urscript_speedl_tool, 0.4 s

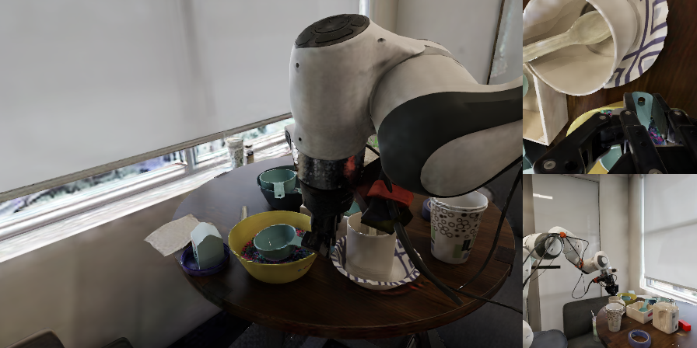R 83 321 456, 6 94 33, -50 32 -81, 23. Camera 401, -3 38 92, 100 7 0

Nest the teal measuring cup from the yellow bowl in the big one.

speedl(in_tool([-0.014, -0.039, -0.095, 0.00, 0.00, 0.00]), a=5)
rq_move(255)
